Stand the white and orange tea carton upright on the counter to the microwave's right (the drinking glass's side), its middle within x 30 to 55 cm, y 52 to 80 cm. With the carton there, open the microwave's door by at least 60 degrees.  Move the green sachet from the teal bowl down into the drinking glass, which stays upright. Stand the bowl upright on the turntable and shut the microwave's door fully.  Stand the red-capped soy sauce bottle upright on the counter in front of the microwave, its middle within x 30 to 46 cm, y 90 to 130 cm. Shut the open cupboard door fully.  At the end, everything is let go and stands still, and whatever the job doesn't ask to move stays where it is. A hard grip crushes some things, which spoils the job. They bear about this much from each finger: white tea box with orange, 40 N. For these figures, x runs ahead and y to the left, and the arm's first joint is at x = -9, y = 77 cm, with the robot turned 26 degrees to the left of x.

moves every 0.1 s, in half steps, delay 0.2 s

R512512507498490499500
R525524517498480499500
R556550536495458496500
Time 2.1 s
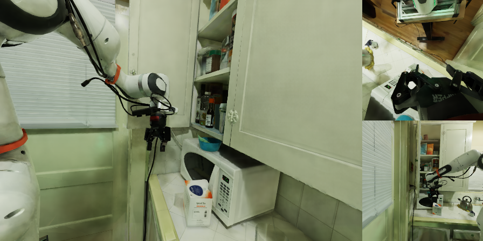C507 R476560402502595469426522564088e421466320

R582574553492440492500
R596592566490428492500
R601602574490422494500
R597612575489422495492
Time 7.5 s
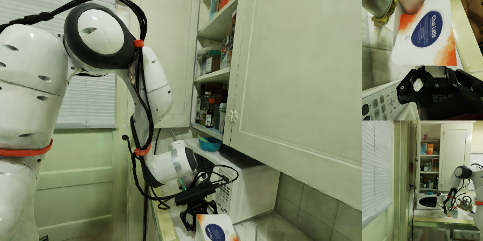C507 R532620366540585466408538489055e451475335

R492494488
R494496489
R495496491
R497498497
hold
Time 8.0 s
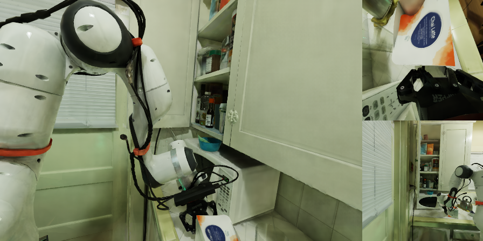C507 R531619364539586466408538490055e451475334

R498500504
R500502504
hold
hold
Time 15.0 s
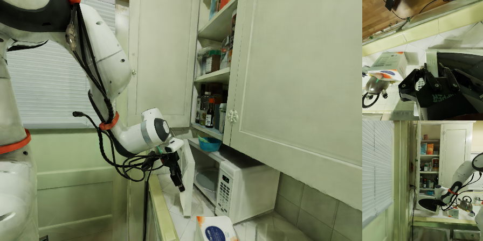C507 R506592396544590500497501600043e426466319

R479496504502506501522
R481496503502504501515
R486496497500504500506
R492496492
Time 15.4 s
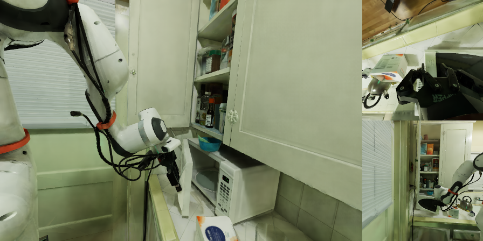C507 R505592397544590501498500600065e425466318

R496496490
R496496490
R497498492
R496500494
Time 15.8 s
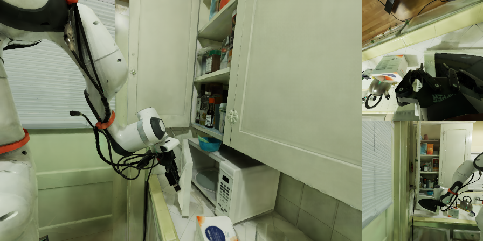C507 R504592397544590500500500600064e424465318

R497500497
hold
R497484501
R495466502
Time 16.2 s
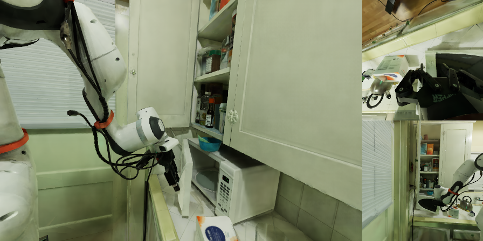C507 R503592396544590500500500600064e423465317

R490422502499498502500
R488384502
R499350502500492506495
R508332501501490509495
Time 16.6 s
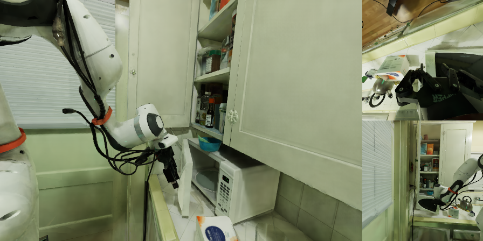C507 R501585396543590499502501600064e419465312

R534346506500488515493
R560368512499488517500
R600420526498488521500
R631464539496488524500
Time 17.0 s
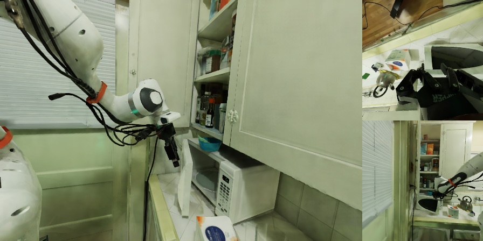C507 R502561396538593501499500600056e414466304

R635516545495490522500
R630550547494492519500
R594576539493494512500
R563584530495494507500
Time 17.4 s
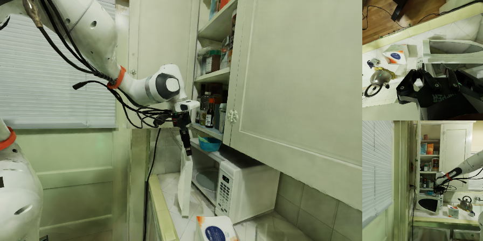C507 R516556399527596503495498600056e420465308

R528568522497494501500
R503548514502494496500
R476526510502492494500
R456514506504492491500
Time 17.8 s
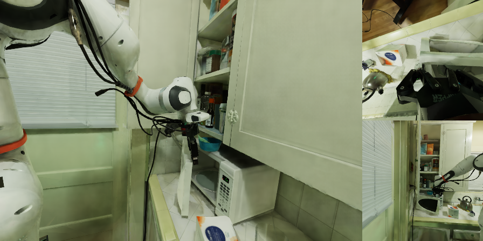C507 R519567402522597500493502600056e427466316

R425506504505492489500
R400500500504490484500
R383498506505488483500
R372498510506486481500
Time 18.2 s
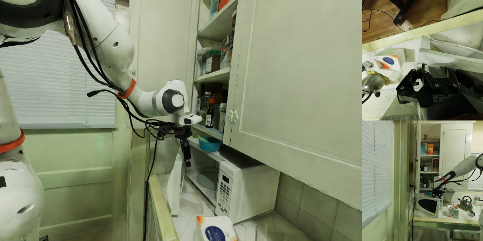C507 R507569404523597501489502599056e423465313

R372498521506486481500
R376498529508488482500
R384498541508488482500
R388498551507488483500
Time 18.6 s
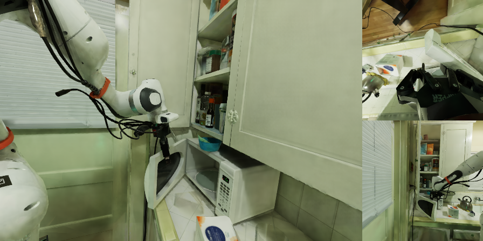C507 R484568406527596503482502598056e415465305

R417498550506490485500
R442498547505492487500
R478498532505494489500
R504498521504498491500
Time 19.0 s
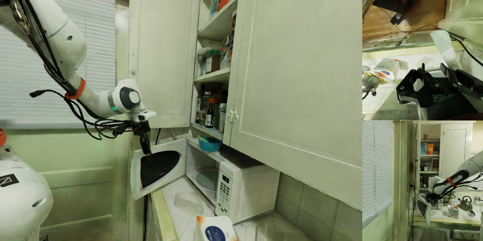C507 R466568413532595506477501597056e410466301

R517498516505498493500
R523498514505500493500
R523498514505500493500
R523498514505500493500
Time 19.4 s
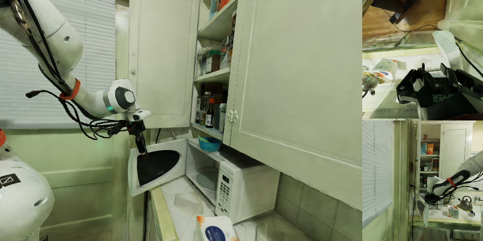C507 R464568414532594507476501597056e410466301

R519500512
R515502511
R510504506
R507506505
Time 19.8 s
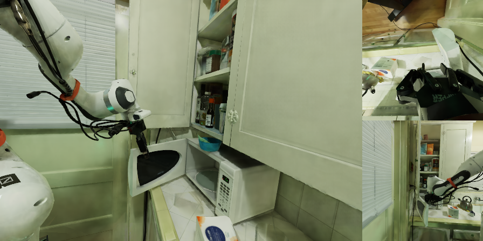C507 R465568415535593509476500597056e410466302

R503504503
hold
hold
hold
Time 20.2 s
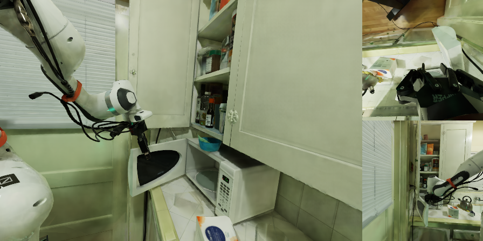C507 R466569415535593509476500597056e410466302

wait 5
R515488485497496501500
R532478470496494500500
R568464457478466495492
R597454449461440490492
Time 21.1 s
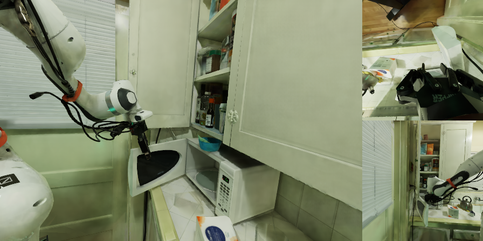C507 R468568415535593509476500597056e411466302

R614448450447420487486
R620448456439410486492
R615454472434404486489
R608460484431402484495
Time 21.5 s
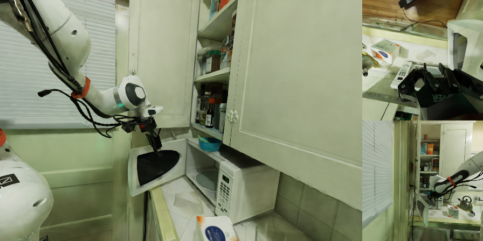C507 R484561408540592504446520582040e413466301

R599468502430402486493
R589470515428402485500
R583472525428402485500
R578472532428402485500
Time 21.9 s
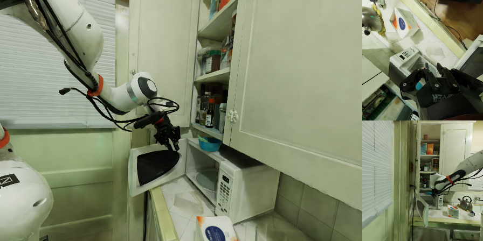C507 R500554407549587497420547537032e417465305

R576474536430402486500
R575472538430402486500
R574472541432402487495
R574472546433402485495
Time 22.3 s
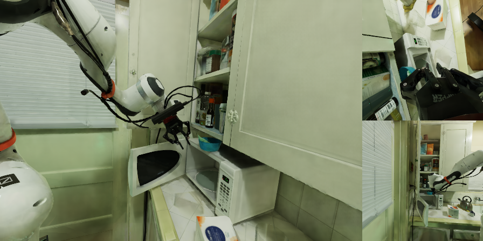C507 R512550412559580495421557478032e421465312

R573474548436402487494
R571476549436404487500
R557482541450422490500
R543486533460440492500
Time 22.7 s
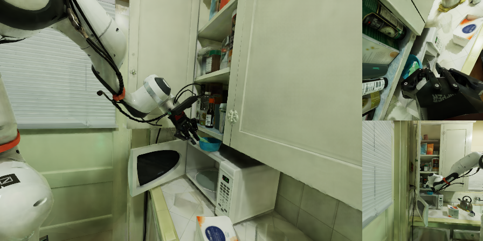C507 R524546417567574501449547428025e425465316

R523492523476462496500
R510496517486478498500
R502500512494486500500
R500500511496492500500
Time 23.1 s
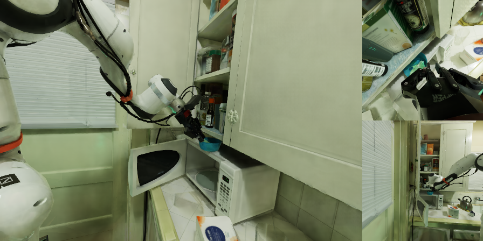C507 R529544420569572504468536412025e426466318

R499502508497494501500
R499502508497494501500
R500502506
R500502506
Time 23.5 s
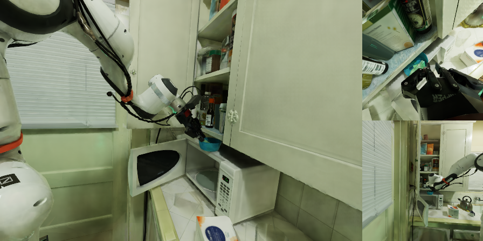C507 R529544420569572505471534411025e427466318

hold
hold
hold
hold
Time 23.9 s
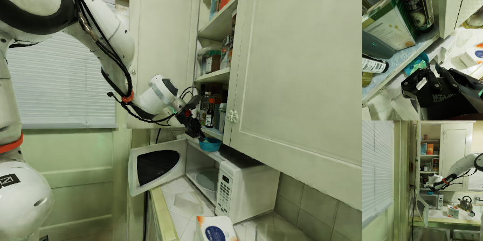C507 R529544421569572506472534410025e427466318

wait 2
R504504500
R507508503
R520516508502504501500
R533526514502506501500
R540532514502508501500
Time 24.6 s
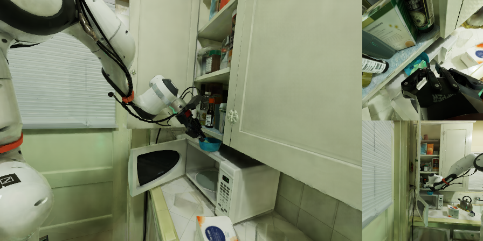C507 R530544421569572506472534410025e428466320

R544534514502508501500
R540532512503506499500
R536530508503506499500
R528522505503504499500
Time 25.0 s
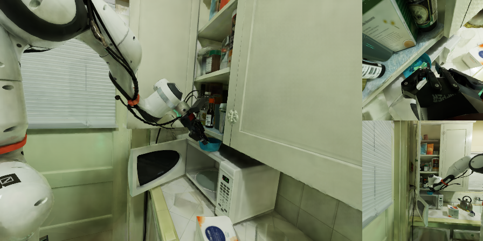C507 R535549423568573504470533410025e431467324

R521514502503504497500
R514506502505504498500
R509500499503504497500
R507498499503504497500
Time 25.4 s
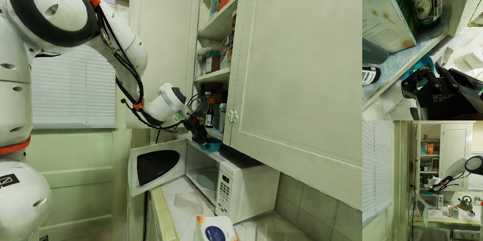C507 R538552424568574504470532410025e433468327

R505500498503504497500
R505500498503504497500
R505500498
R503500499501502498475
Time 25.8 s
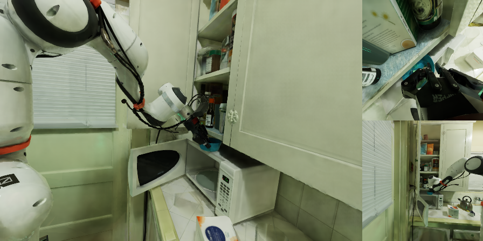C507 R538552424568573504469533411025e433468327

R500500500501500498475
R497500501501500498478
R497500501500500500488
R498500499500500500495
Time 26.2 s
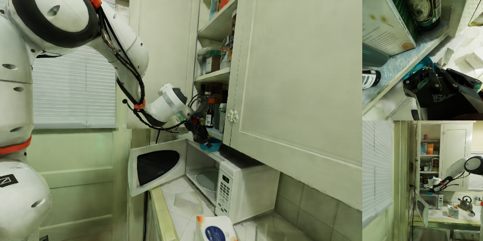C507 R539552424569572504469534411006e433468327

R499500497500500500495
R499500497500500500495
hold
hold
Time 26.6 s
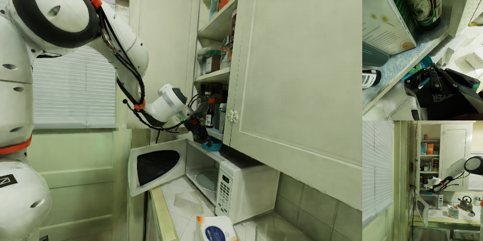C507 R539552424569572504469534412006e433468327

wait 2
R496494498
R493490497
R474484485
R457480474
R430478454
R411480437
